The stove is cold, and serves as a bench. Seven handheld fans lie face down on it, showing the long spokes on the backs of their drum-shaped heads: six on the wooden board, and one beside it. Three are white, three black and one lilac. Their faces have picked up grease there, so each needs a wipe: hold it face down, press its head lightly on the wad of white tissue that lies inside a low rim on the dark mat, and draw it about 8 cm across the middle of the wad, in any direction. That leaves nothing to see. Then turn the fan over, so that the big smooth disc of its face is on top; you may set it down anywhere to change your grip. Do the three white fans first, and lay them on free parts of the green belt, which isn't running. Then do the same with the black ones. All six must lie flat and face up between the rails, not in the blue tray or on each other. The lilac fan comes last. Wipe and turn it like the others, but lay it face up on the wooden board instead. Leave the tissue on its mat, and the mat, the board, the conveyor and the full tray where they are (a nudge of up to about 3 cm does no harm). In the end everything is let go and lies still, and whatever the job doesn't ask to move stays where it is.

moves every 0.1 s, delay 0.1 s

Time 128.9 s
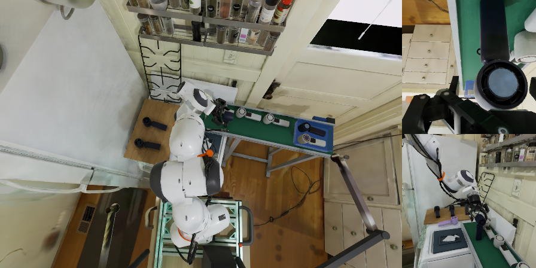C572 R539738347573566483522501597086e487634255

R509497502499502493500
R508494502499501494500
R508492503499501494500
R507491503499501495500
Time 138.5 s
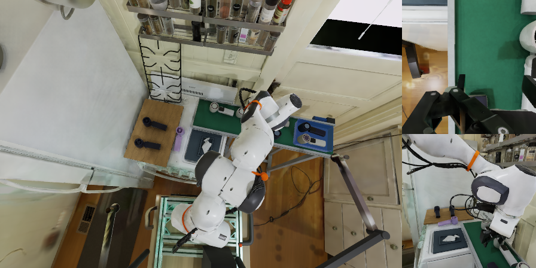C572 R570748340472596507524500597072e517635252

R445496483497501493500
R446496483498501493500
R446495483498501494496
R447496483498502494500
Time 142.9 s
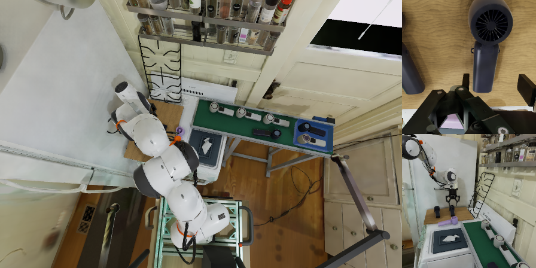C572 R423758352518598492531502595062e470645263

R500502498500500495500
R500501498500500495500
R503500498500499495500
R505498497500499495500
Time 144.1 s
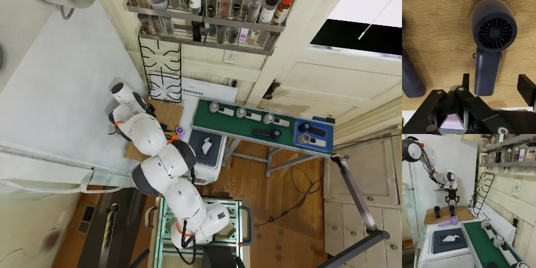C572 R421759351523597492530501595062e467647264

R503498500
R502498500
R501498499
R500498499
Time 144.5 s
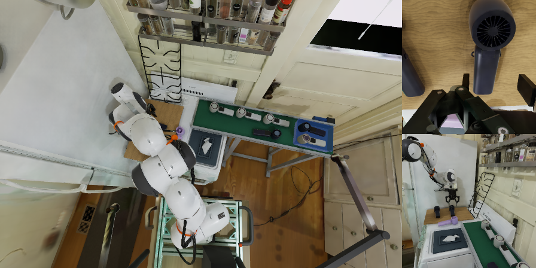C572 R422759352523597492531501595062e467647264

R500498498
R500498498
R500499499
hold
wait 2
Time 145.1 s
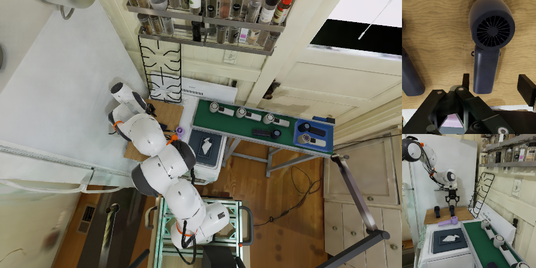C572 R422759352523597492531500595062e467647264

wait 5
R503515498
R507530498
R509542498
R508547500
R507548500
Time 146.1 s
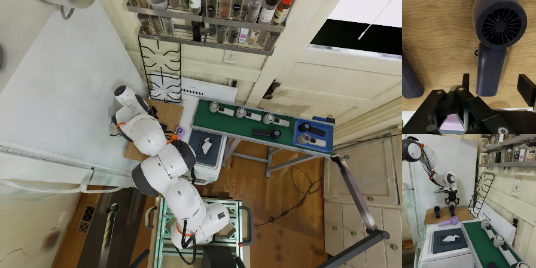C572 R424765349524597491531501595062e467647265

R504534502
R501521504
R498510507
R496504508503499501500
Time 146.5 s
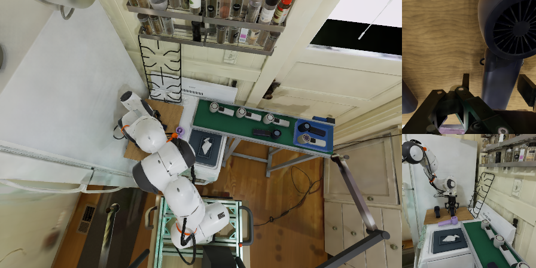C572 R427774348524597490531503595062e467650266

R496504508503499501500
R497504506
R498504503501500500460
R499504502500500500460
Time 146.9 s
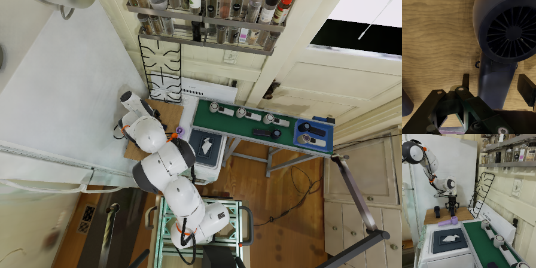C572 R426774349523597492530500595061e467650266

R499503501500500500460
R499502501500500500460
R499501501500500501461
R499501501500500501461
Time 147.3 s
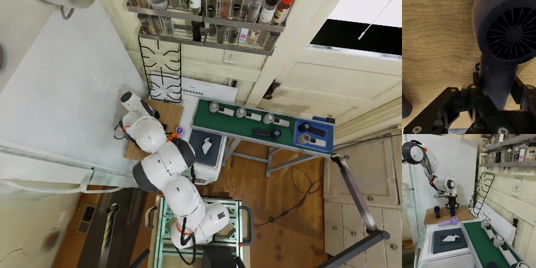C572 R426775350523597492530500595039e467650267

R499501501500500501461
hold
hold
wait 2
R499476501
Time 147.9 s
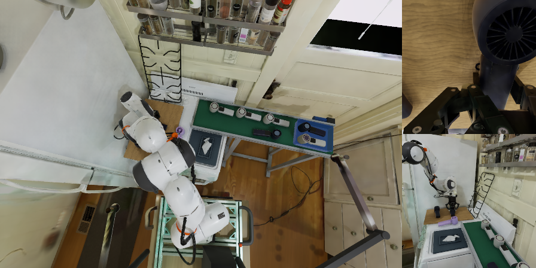C572 R426775350523597492530500595039e467650267

R499451501
R501428499
R506409494
R507425490
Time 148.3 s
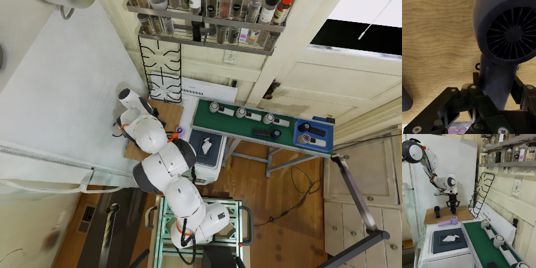C572 R425766352522597494531498595039e468648265

R518442480496500498490
R529460472495501498490
R536472468495501498490
R543480464495501498490
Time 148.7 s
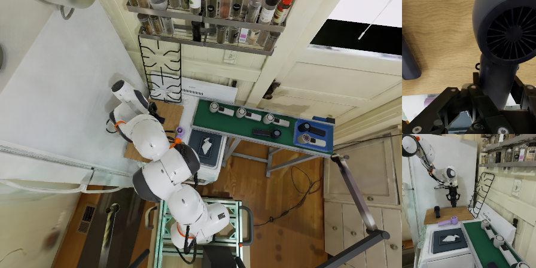C572 R428751351524597495532497595039e471641259

R548483460495501497490
R550485459495501497490
R551486458496501497490
R552487459497501498490
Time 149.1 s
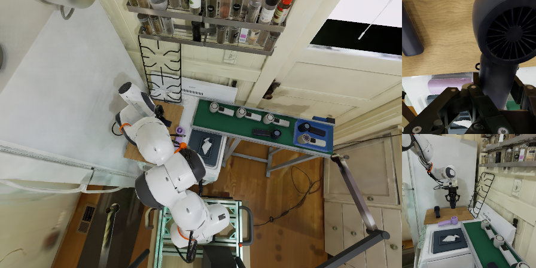C572 R442749344527596491534499594039e476636253

R551488461498500498490
R551488462498500498490
R552488463499500497490
R551488463499500497490
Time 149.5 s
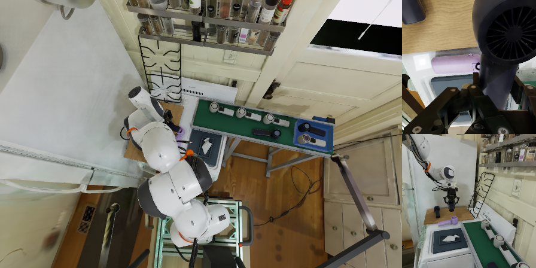C572 R453749336529595488536501593039e480631248

R551488464
R551488464499500498490
R551489464499500498490
R550489464499500498490
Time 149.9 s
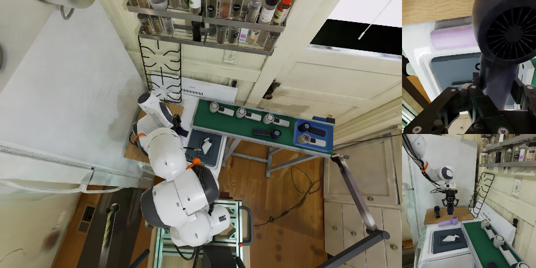C572 R468749328533593486539500592039e484627240

R550489464499500498490
R549489464499500498490
R549489465499500498490
R548490465499500499490
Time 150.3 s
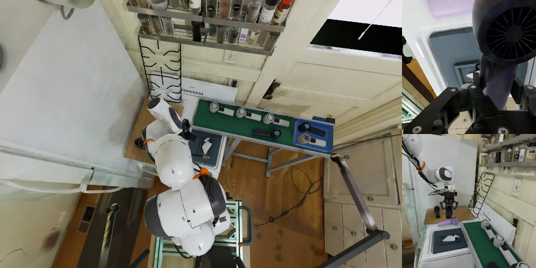C572 R481749320536592484541500591039e488625234

R548490465499500499490
R548490465499500499490
R548490465499500499490
R547490466499500499490
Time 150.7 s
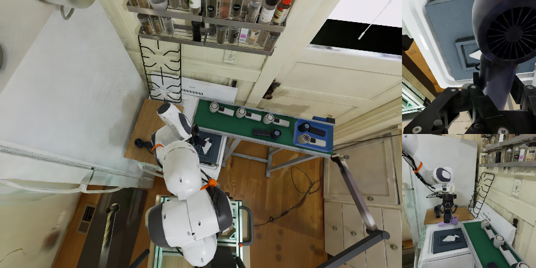C572 R493750314538591482542500591039e491623228

R547491466499501499490
R546493466499501499490
R546494466499500499490
R542504468499500499490
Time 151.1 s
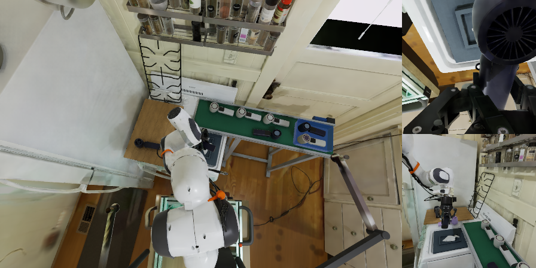C572 R506750306541589480544500590039e494622222

R538514470
R532520472499500500490
R523529478
R514532485
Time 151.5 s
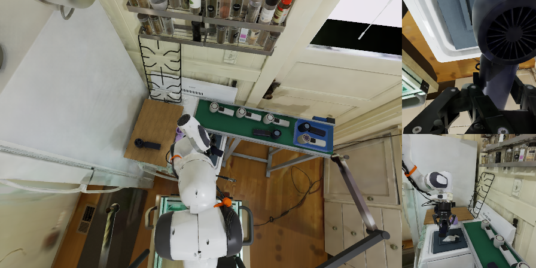C572 R517755300542588479545500589039e496622220

R508533490
R506531494
R506520495
R506510497
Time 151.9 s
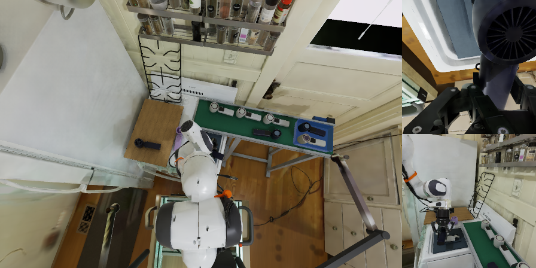C572 R518765297542589479544500590039e496622225

R507501497
R507496498
R507494499
R507494499
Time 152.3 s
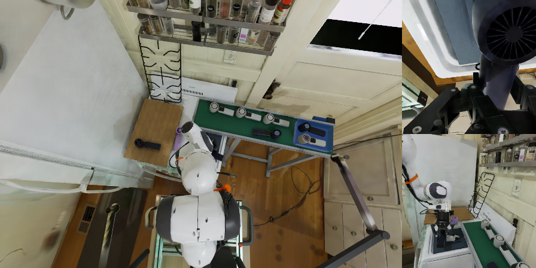C572 R518768297542588479544501590039e496623229

R506494499
R504501499
R501506499
R499510498
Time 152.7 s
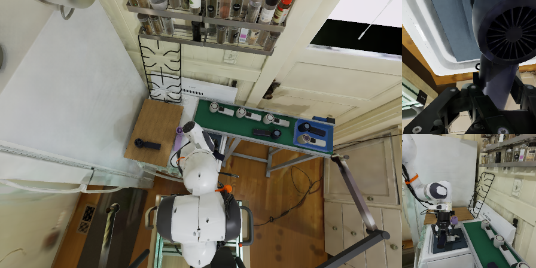C572 R520767297542588479545500589039e496623229

R498513498
R498516497
R498517497
R498517497
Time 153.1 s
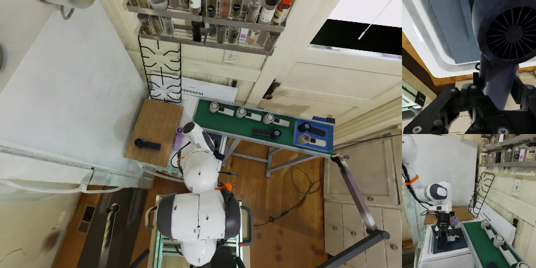C572 R520769297542588479545500589039e496623230

R498517498
R499513498
R499510498
R499508498
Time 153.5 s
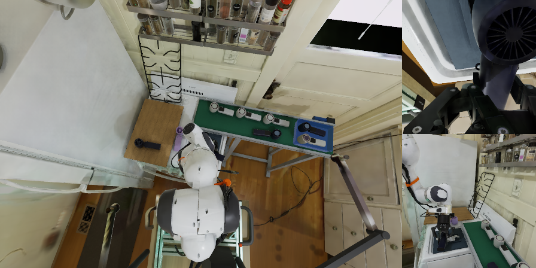C572 R520772297542588479545500589039e496624233

R499508498
R499508498
R499507498
R499507498
R498505499
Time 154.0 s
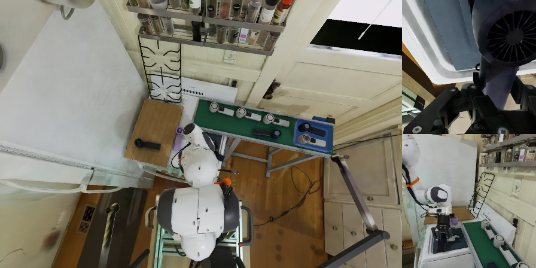C572 R520773297542588479545500589039e496624233

R498503499
R498501500
hold
hold
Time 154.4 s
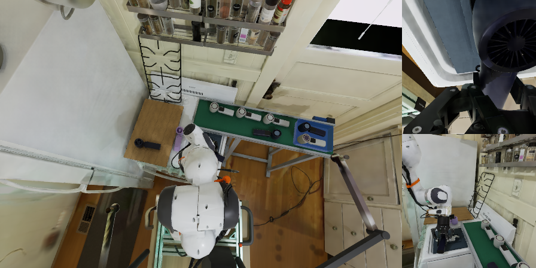C572 R520774296542588478545500589039e496624235

R499498501
R499498501
R499498501
R499498501
R499498501
R499498501
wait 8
R501501499
R501503499
R501503499
R501503499
R501503499
R501503499
R501503499
R501503499
R501503499
R501503499
R501502499
R501502499
R501502499
R501502499
hold
hold
hold
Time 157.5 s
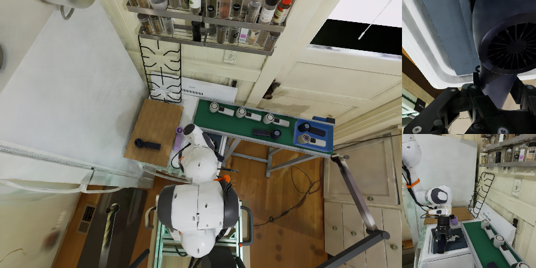C572 R520775297542588479545500589039e496625236

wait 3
R503499504499500497490
R505498509497500494490
R506498516497500494490
R507498523497500494490
R506497530498500495490
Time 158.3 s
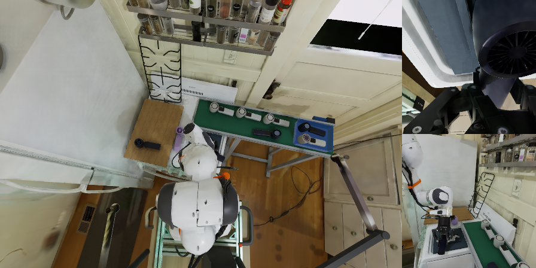C572 R521775297543587477545501589039e495625238

R505497535499499496490
R504497537499499496490
R504497537499499496490
R503497536498499496490
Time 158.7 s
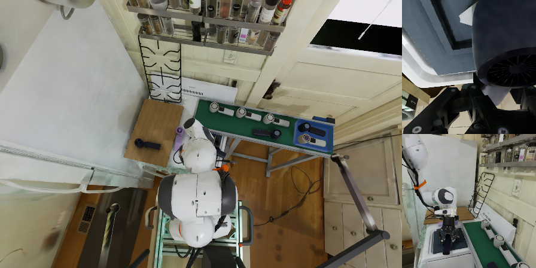C572 R523775304546586476546500589039e495628243

R503497534498498496490
R501498530497498495490
R499498527496498495490
R497499523497498496490
